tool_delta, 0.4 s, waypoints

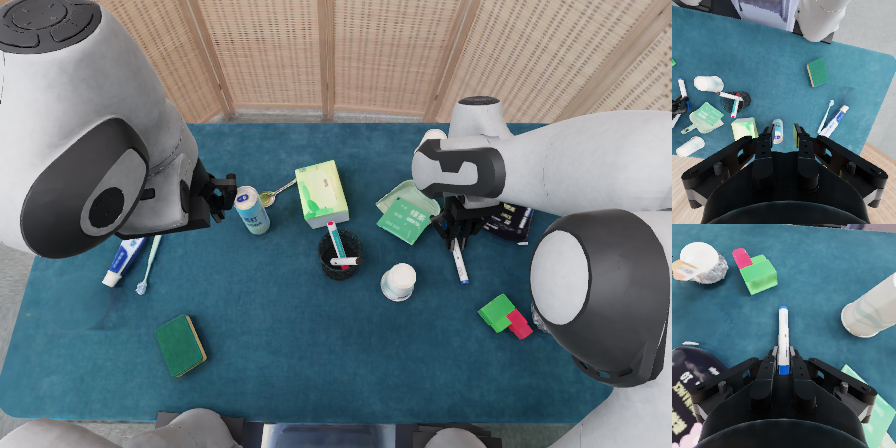R 269 828 282, 7 87 -49, -99 1 -14, 16. L -194 510 217, -1 100 1, -99 -1 -17, 30. Camera 852, 0 93 37, 100 0 0

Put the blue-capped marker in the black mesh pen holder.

R551504420488480457484 L500500500500500500499
